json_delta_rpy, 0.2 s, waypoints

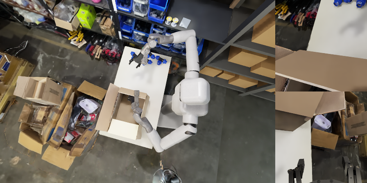R 471 -255 458, 51 56 -65, 82 -8 57, 72. L 460 -8 344, 34 -68 -65, -94 -19 -29, 0. Camera 369 239 1588, 3 -23 -97, -99 -14 0

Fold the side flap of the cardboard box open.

{"right": {"position": {"x": 0.0, "y": -0.2, "z": -0.1}, "rotation": {"roll": 0.0, "pitch": 0.1, "yaw": 0.0}, "grip": 1.00}, "left": {"position": {"x": -1.8, "y": -14.1, "z": 6.8}, "rotation": {"roll": 0.0, "pitch": -0.2, "yaw": -0.1}}}
